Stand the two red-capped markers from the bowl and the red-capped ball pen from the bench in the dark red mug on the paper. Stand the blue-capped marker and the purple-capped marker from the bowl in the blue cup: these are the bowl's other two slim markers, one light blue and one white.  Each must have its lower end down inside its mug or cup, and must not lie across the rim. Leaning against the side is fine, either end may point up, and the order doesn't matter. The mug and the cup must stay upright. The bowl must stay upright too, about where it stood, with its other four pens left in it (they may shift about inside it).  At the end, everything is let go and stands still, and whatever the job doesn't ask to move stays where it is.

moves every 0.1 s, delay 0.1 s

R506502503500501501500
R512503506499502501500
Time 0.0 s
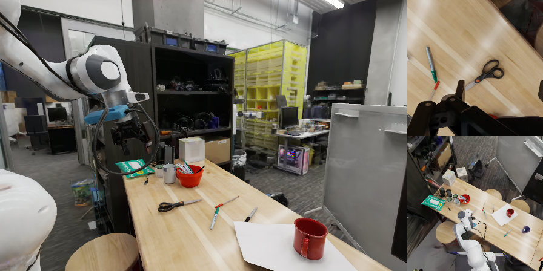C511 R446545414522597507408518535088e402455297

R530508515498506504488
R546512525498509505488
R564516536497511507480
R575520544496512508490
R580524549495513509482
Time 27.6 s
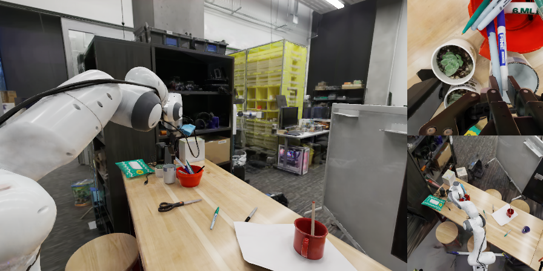C511 R458575512496599510484510402017e445497386

R479456491497503500490
R486451487497503500490
R491450484497503500490
R495460484497503500490
R496471486497503500490
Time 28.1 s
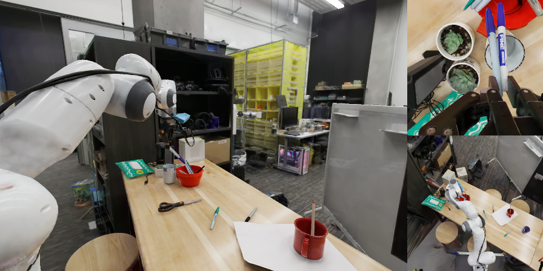C511 R453558510496599511484510402017e442491384

R497485489497503501490
R498495491497503501490
R498499493497503501490
R498500494497503501490
R497499495497503501490
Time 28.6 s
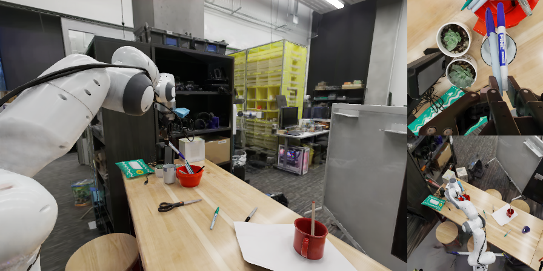C511 R453555508497599510484509402017e441488382

R497498495498503501490
R498497497498503501490
R500497498
R501498499
R501498501
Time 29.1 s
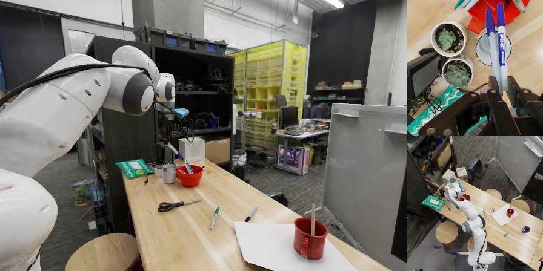C511 R452555506496600508481507402017e441488382

R501499502
R501499503
R501500503
R500501503
R500502503
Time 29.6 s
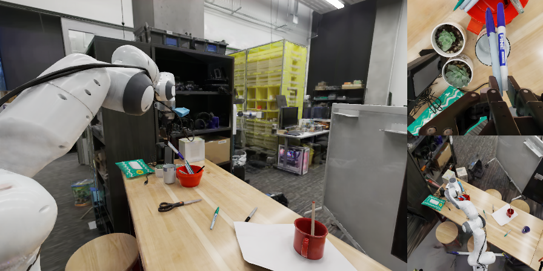C511 R452554506496600508481507402017e441487382

R500503502
R500503502
R504501496501501500490
R508498490501502500490
R520492472502506501490
R530486455503509502490
R540481435504513504490
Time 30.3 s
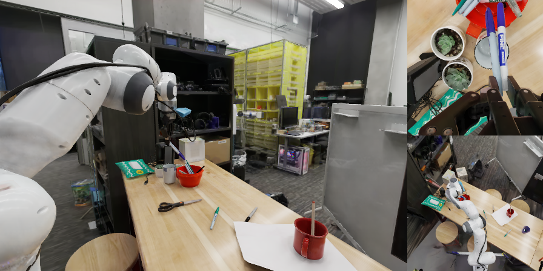C511 R456553504495599509477507403017e443484377

R546478420505516504490
R548480409504517503490
R548485404504518502490
R546490402504517502490
R546494403505517501490
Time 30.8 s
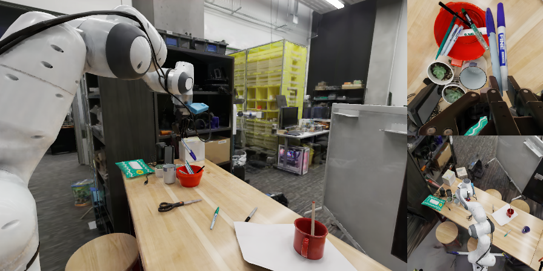C511 R475544480489598515456508410017e445467357

R547497404505517501490
R549498405506518501490
R550498406506518501490
R550497408507518501490
R549497409507518500490
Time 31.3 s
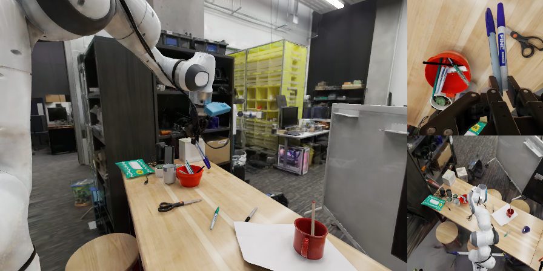C511 R495542450487597521437508423017e437456339

R548496411507518500490
R547497413507518500490
R546497414507517501490
R546498415507517501490
R545498415506516501490
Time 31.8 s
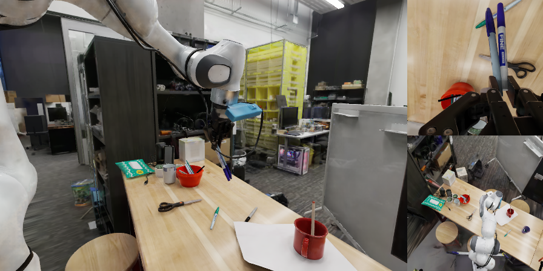C511 R515540420489595529421509440017e431452329

R544498416506516502490
R542498417506515503490
R540498418506514503490
R540498418506514503490
R540498420506513503490
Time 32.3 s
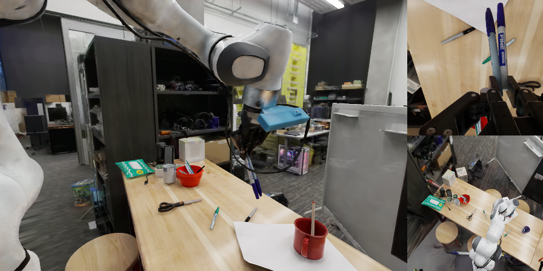C511 R535540390492593535409508458017e431452324

R541498421506513503490
R544498423506513503490
R548499425506512503490
R550501425506512503490
R552502425506512503490
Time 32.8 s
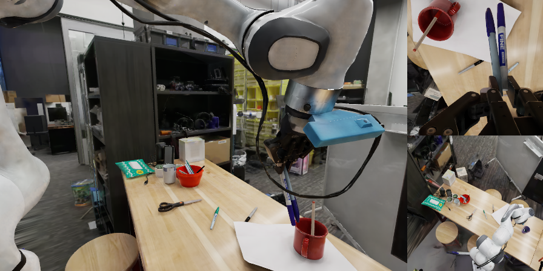C511 R550539360496591541403506476017e437453320

R553502425505512503490
R554502424505512503490
R553504426505511503490
R553507428505511503490
R547512438505510503490
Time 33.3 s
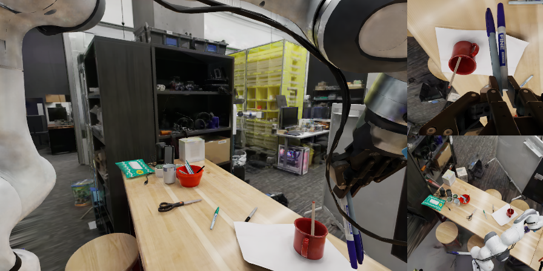C511 R568540332499589545400502493017e451457317

R541517448505508502490
R530517464504505501490
R522515475503503500490
R513507485
R508501491
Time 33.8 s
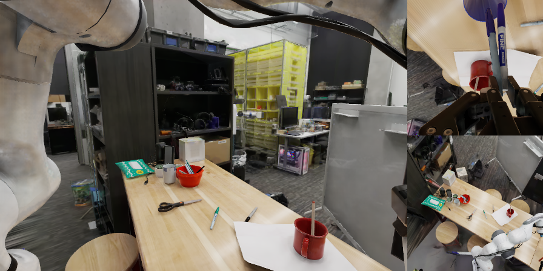C511 R578546319499588547400498502017e463463315

R504497493
R502496493
R501497493
R501498492
R500499493
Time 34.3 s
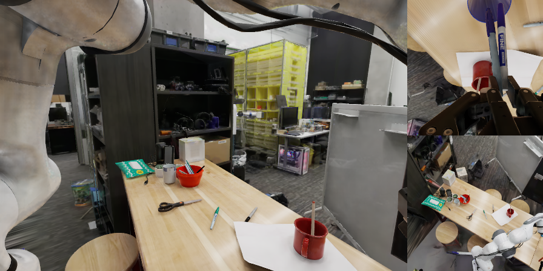C511 R579546319500588548400499502017e464464314

R500499494
R500500497
hold
hold
R500501502
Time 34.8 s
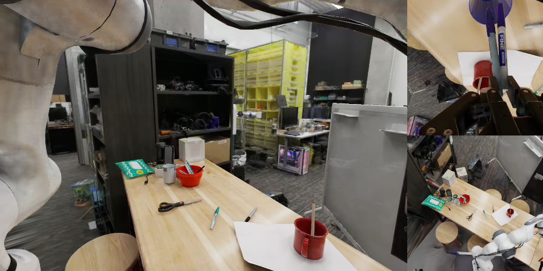C511 R579546317501587549400500502017e464464314

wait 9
R500506501502501500490
R500513503503501500490
R500527503505501500490
R500541503507500500490
R501551499505500499490
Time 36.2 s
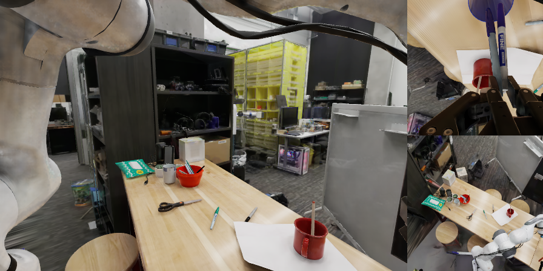C511 R579550319499585553400498501017e466466314

R502556496503501498490
R502555495
R501551496
R501541496
R501533496
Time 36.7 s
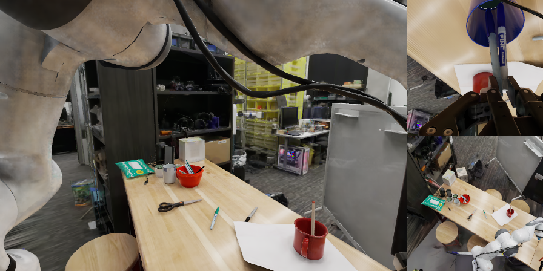C511 R579571318499583555400498501017e472470313

R501524497
R501518497
R501511497
R501506498
R500503498
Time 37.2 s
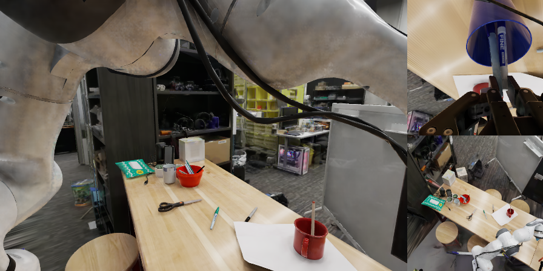C511 R579577318499583555400498501017e475472313

R500502498
R500502498500501498520
R499501499500501499520
R498500499500500499520
R498498500500500499512
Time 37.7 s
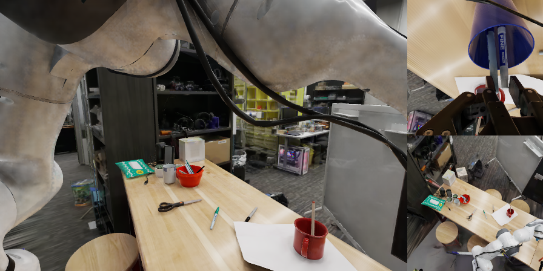C511 R580578317501583555400499502034e475472313

R498498501
R498497501
R498497501
R499497500
R499499500
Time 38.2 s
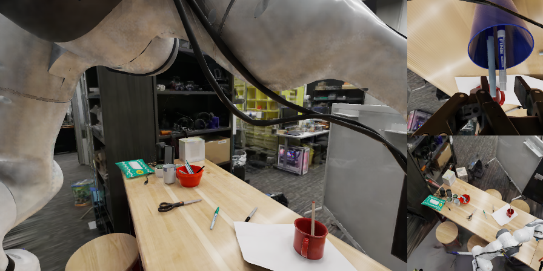C511 R579577318501583555400500502037e474472313

hold
hold
R500493497
R501485495
R498466494
R494449494499499500500
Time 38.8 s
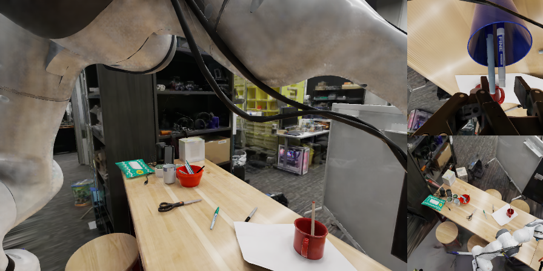C511 R580574317503583555400502502037e471470313

R480452518498496501500
R466461541496494501500
R454479564494492501494
R447492578493491501494
R446499580492492500493
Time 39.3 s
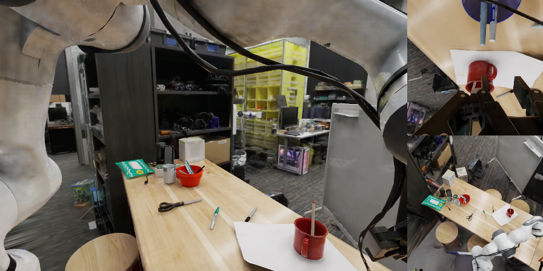C511 R572560332501584555400506494031e461462316

R446501577492493499500
R447500573492493498495
R448499570492494498500
R450498569492494497500
R452497570492494497500
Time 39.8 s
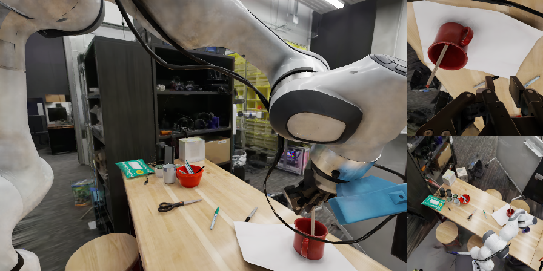C511 R552561368498587549402509480026e446455323

R454497570492494497500
R455498571492494497500
R457498571493494497494
R459499571493494497494
R460499572493495497494
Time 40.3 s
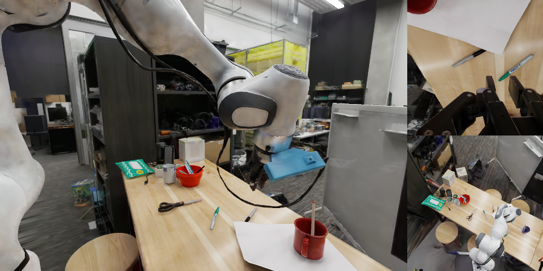C511 R535561395497590543406511469020e437453326

R462499573493495496500
R462499574493495496500
R463500575494495496500
R465501577494495497500
R468503579494495497500
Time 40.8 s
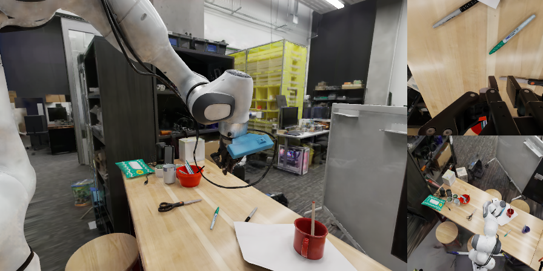C511 R515560426498593536411515457019e435453333

R471504583495495498500
R473505587495495498500
R474507589495495498495
R475508591495495498495
R475508592495495498500
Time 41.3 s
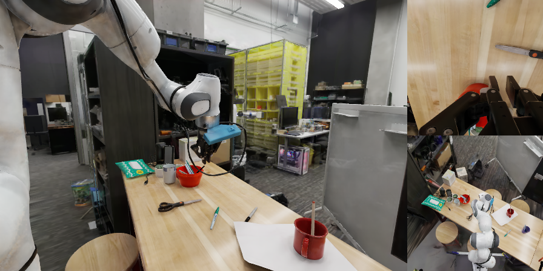C511 R499560452499595531416516448014e437457341

R474509592495496498500
R474510592495496498500
R473511591494496499500
R473512590493496499500
R474513590492497498500
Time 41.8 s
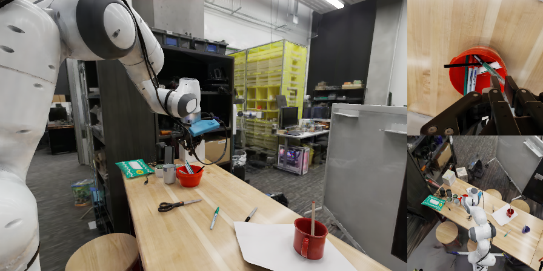C511 R483561483500596529423518439014e443466358

R476518589492497498500
R479523588492498497500
R488534574493499497500
R496543561494501497500
R506543541495502497500
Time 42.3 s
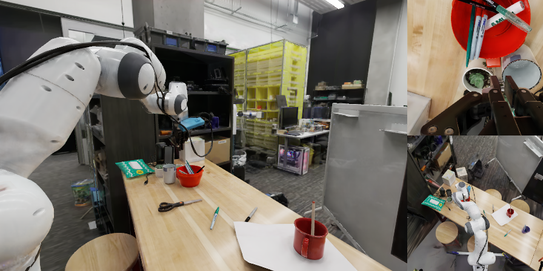C511 R468567511498597524429516431014e445484377

R513538526496504497500
R517526514496504497500
R516515507496505497500
R514508503496504496500
R512506501495504496500
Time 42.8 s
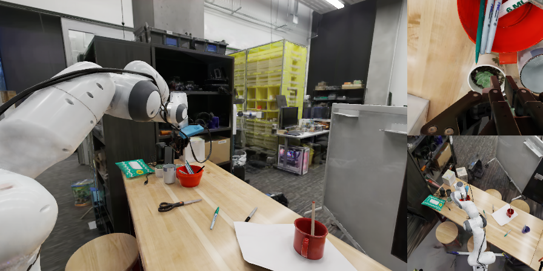C511 R469573516498597525429516431014e445494384

R511508499495504496500
R511510499495504496500
R510508501497503497500
R508503504499503498500
R506496505
